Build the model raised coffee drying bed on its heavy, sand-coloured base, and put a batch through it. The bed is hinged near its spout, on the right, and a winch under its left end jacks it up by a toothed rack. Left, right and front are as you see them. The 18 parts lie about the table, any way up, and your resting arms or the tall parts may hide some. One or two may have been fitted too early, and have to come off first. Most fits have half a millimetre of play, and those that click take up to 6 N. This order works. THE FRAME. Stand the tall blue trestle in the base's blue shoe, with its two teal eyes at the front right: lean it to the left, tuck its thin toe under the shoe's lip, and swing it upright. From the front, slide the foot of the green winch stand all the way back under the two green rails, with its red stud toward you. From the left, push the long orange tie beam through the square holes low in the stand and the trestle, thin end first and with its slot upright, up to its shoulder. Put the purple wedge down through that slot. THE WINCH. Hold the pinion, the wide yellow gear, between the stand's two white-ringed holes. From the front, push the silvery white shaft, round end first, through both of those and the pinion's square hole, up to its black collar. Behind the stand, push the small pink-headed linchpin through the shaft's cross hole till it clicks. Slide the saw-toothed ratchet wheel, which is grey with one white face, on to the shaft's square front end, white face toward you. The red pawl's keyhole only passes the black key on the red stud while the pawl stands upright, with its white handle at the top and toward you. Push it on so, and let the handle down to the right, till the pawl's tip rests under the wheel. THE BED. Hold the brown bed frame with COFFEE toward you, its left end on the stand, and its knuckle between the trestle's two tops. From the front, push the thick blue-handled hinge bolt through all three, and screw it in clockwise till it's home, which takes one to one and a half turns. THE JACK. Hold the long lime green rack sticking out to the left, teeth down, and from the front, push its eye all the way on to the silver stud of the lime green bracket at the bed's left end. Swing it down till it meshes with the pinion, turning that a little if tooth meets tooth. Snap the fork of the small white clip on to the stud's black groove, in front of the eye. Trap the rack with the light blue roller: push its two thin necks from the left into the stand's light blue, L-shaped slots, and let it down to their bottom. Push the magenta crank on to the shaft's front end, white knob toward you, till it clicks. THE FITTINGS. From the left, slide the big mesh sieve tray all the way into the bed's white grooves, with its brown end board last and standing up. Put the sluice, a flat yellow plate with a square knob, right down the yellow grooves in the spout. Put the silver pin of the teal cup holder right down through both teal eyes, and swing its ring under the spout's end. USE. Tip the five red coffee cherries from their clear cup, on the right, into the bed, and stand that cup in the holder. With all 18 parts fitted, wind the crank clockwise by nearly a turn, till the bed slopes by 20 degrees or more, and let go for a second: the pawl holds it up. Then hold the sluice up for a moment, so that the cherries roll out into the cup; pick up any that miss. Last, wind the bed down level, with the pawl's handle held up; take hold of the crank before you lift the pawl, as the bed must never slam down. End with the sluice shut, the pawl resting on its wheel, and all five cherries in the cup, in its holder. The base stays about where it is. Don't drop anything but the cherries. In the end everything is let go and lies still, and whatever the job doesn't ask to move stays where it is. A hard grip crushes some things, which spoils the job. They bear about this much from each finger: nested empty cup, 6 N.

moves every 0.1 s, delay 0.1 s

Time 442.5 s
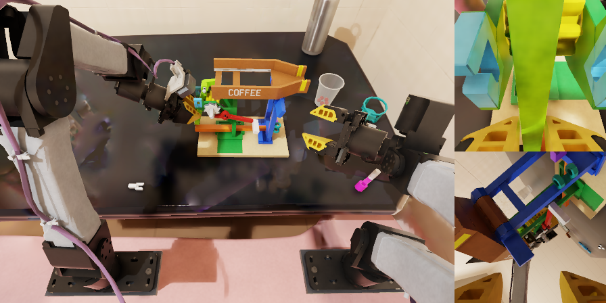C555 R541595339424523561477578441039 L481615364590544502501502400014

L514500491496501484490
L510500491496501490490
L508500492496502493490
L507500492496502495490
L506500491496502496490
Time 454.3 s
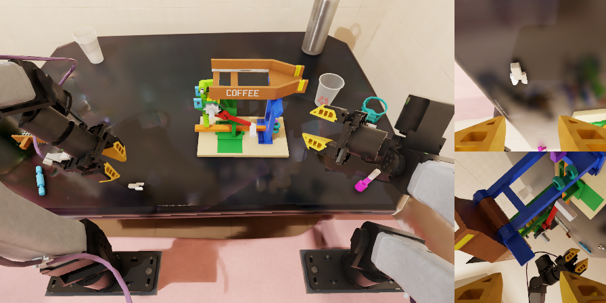C555 R541595339424523561477578441040 L437620323542591501505497600035

L493516488497495510500
L492509492498498509500
L492505494500500509500
L490501497501500509500
L490501496500501508500
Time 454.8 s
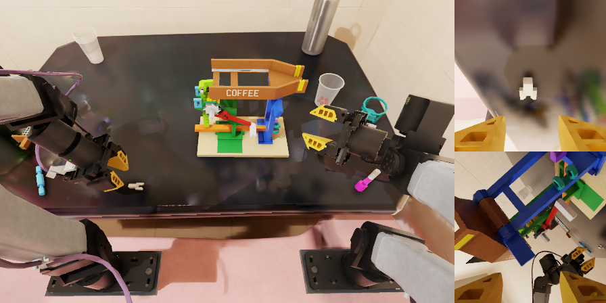C555 R541595339424523561477578441040 L437624321541591500500500600035

L490500495500501508500
L490500495500501508500
L491500495500501507500
L493500496500501506500
L496501497499500503500
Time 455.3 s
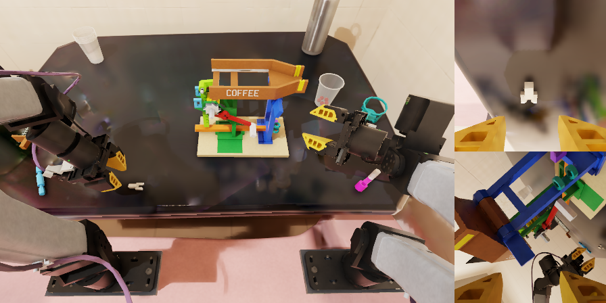C555 R541595339424523561477578441040 L436623320536593501500499600035

L498501498
hold
hold
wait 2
L500502504502499500490
L499505509504499501490
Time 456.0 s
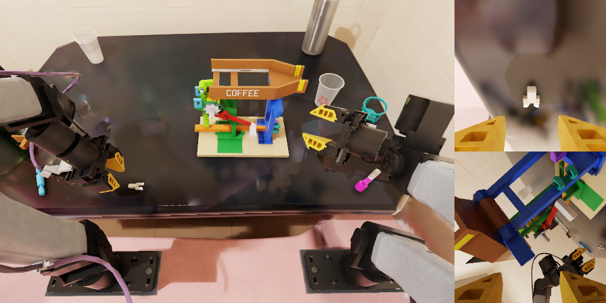C555 R541595339424523561477578441040 L435624320534594501500499600030

L502512508503499501494
L506518507
L508521504
L507521503500500500500
L506518502499501500500
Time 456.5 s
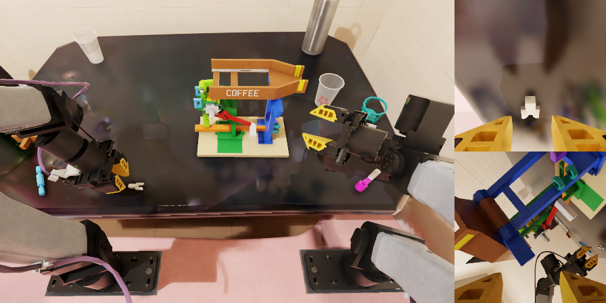C555 R541595339424523561477578441040 L437629320533594502500498600025

L506516500498501499500
L504511500
L502507500
L501504502
L501504501
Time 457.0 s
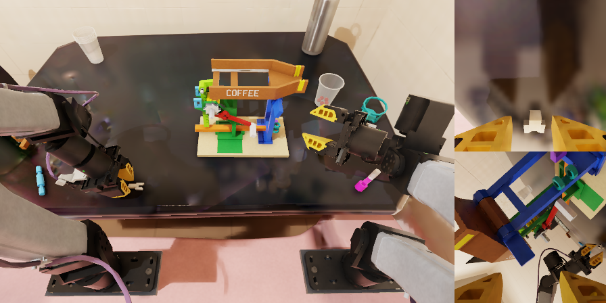C555 R541595339424523561477578441040 L438632320533594501500499600025

L501504501
L501504501
L501503500
L501502500
hold
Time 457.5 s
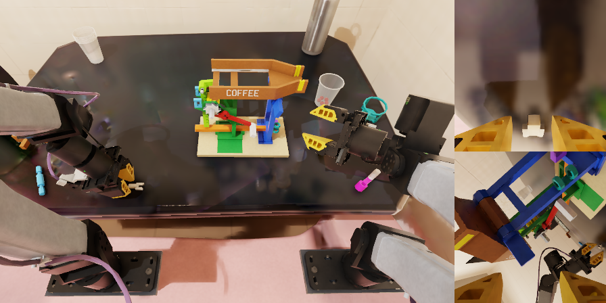C555 R541595339424523561477578441040 L438633320534594500500500600025

hold
hold
hold
hold
L501500500500500500475
L501500500500500500475
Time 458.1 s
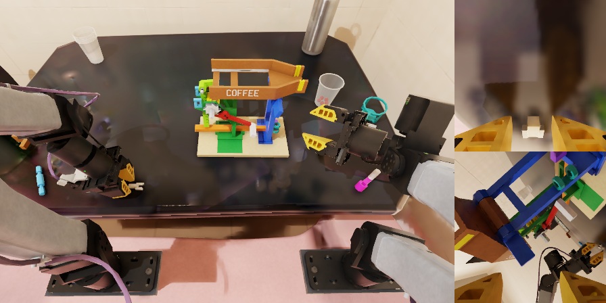C555 R541595339424523561477578441040 L438633320534594500501500600009

L501499500500500500492
L500499500500500500493
L500499500500500500493
L500499501500500500493
L501496495498500499493
L503493490495500498493
L503484491496500498493
L502474494497500499493
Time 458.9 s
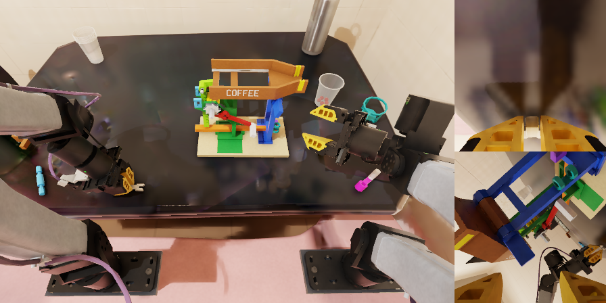C555 R541595339424523561477578441040 L439633318534594497501503600008

L499470503501500500493
L497470510505500501493
L498479507504500501493
L500486502
L500489500
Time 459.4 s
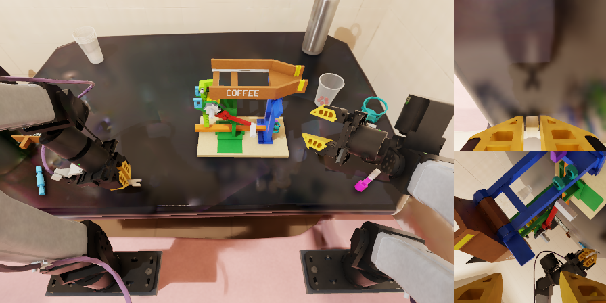C555 R541595339424523561477578441040 L439627319534594499501501600008

L500489501
L499490502
L499490503
L499491503
L499494502
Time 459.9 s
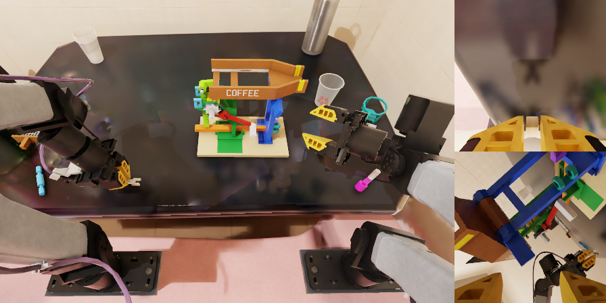C555 R541595339424523561477578441040 L439625320534594500501500600008

L500497500
hold
hold
hold
hold
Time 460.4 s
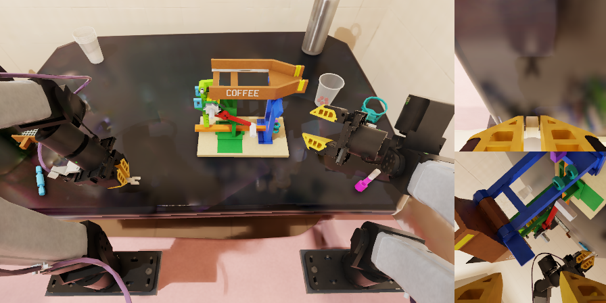C555 R541595339424523561477578441040 L439624320534594500501500600008

R499503496498499500500 L500497498499500499493
R498505492497497500500 L501494494497500499493
R502502490497498500500 L499489503502502502493
R506497489498498499500 L496486513508504505493
R506489491499497497500 L493488529517508510493
R503483492500496495500 L492492539523511514493
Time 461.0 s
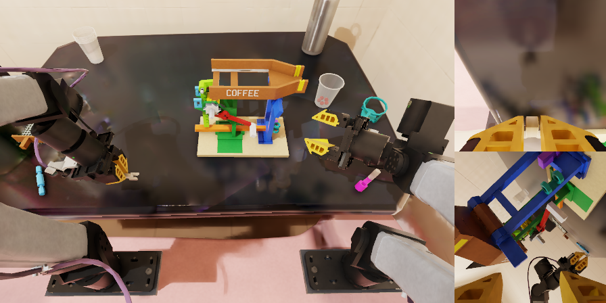C555 R543596337425527561477575438040 L439620322532595504503495600008

R496475495501493491500 L495493556534516520493
R491469497502491487500 L496490572543519525493
R483458501505487481500 L507480579552522527493
R475454503507485477500 L516472581556522527493
R468457502509481473500 L528455575561519524493
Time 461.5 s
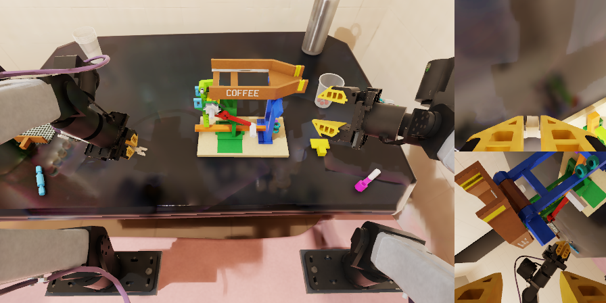C555 R540578340423534554499584446040 L444615341517590540534456583008

R466461501512480469500 L535438572565517520493
R465472502515478468500 L540425556565513514493
R466481503518477468500 L542416544564511509493
R468497506519478470500 L539417528558507503493
R470507509519478471500 L534419518552504499493
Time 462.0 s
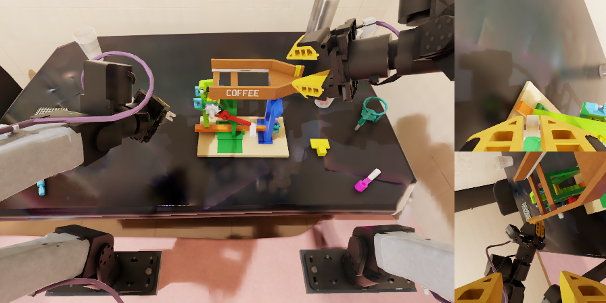C555 R522562342422550539542587474040 L463598355524551582558425530008

R470518512520477471500 L527434513542501496493
R469523515522475472500 L523448510534500495493
R469528513520476475500 L516471510522499497493
R470529510517477478500 L512490512513498499493
R476521507512483484500 L504497511509497500493
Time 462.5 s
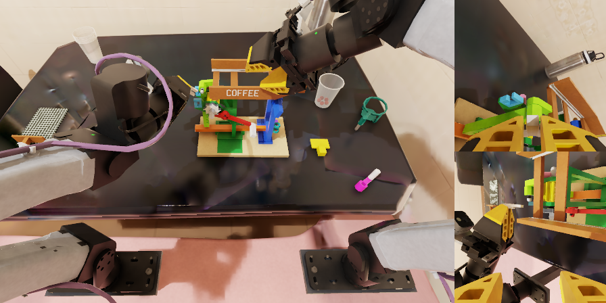C555 R508572344429566525569572508040 L475587357531526591557418504008

R482513506510487489500 L500494508509497500493
R491504505507493494500 L497487506510496499493
R496500504506496496500 L497487505510497499493
R497498504505498497500 L497489504509497499493
R497497504504498498500 L498489504508497499493
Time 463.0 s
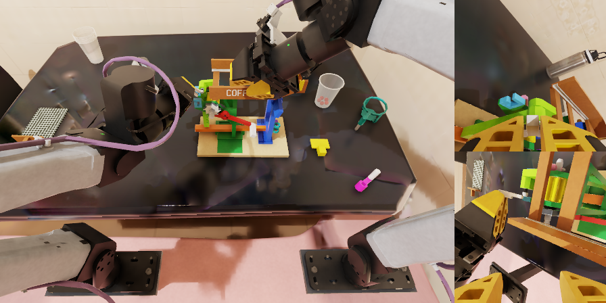C555 R504576345432570521573566519040 L475588358530525592558419503008

R497497504503499498500 L498490504508498499493
R497497504503499499500 L500489504507498498493
R498498503 L500488503506499498493
L501488503505499498493
L501490502504500498493
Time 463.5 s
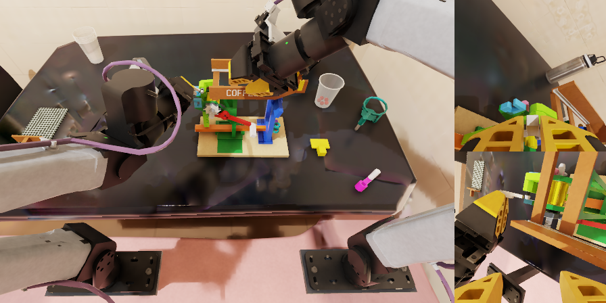C555 R503575346432570522573564522040 L475587359528521594558419501008

L501494501
L501497500
hold
hold
hold
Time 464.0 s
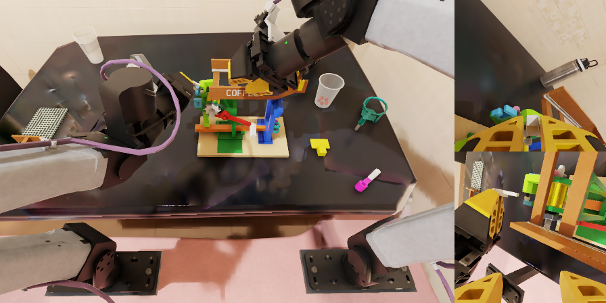C555 R503575346432570523574564522040 L475585359528518594557418499008

L501502499
L502503499499502500493
L503505499
L504507500498502501493
L504508500497502501493
L504508500497502501493
L503505499498502500493
L503504499
L503504499
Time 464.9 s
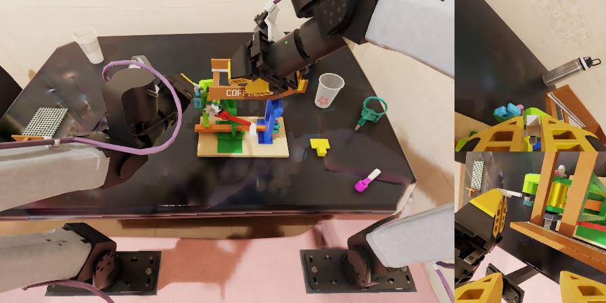C555 R503575346432570523574564522040 L475587359528520594558419500008

L503504499
L503504499
L503503499
L503503499
L502502499
L502502499
hold
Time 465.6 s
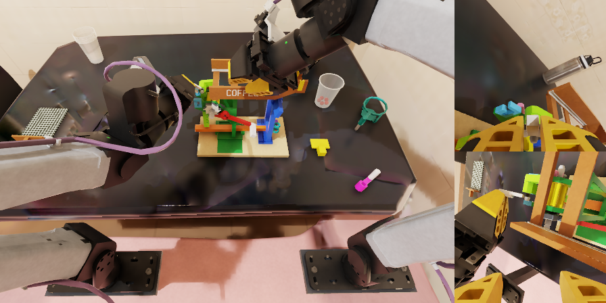C555 R503575346432570523574564522040 L475587359529520593558419500008

hold
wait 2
L500501501
L500500501500500500493
L500501502
L501501502
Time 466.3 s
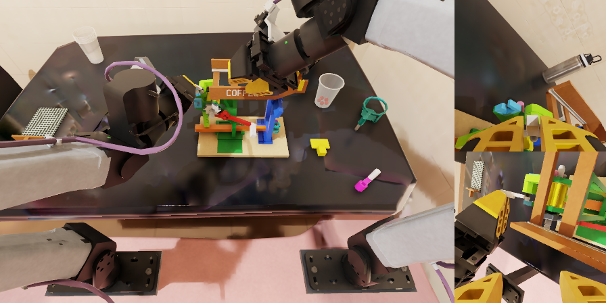C555 R503575346432570523574564522040 L476588359530521593558419500008

L500500502
L500499502
L500499502
L500499502
hold
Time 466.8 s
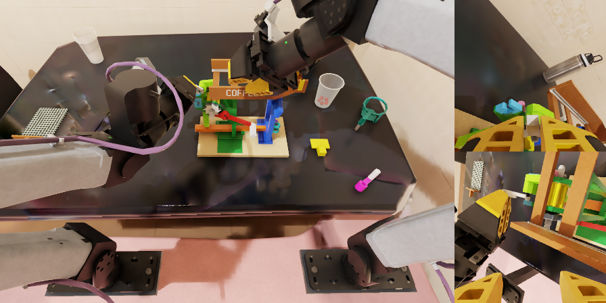C555 R503575346432570523574564522040 L476588359530521593558418500008

hold
hold
hold
hold
hold
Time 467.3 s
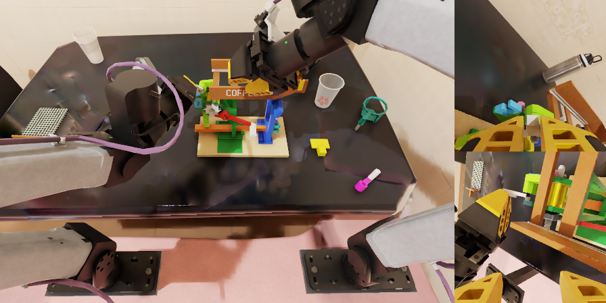C555 R503575346432570523574564522040 L476588360530521593558418500008

L499498501
L500496501501500499493
L500497501
L500497502
L500497502
L500497501
L501497501
L500497501
L500497501
L500497501
L501497501
L501498501
L500498501
L500498501
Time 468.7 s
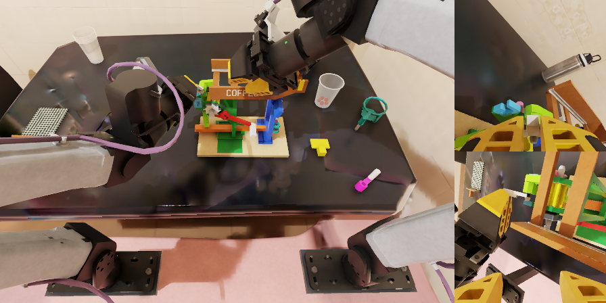C555 R503575346432570523574564522040 L477588360530520593557418499008

L500498500
L500498501
L500498501
L500498501
L500498500
L500498500
L500498500
L500498500
L500498500
L500498500
L499498501
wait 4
L500500500
L501500500
L502501500
L503502500501501501493
L502502501
L502502501
hold
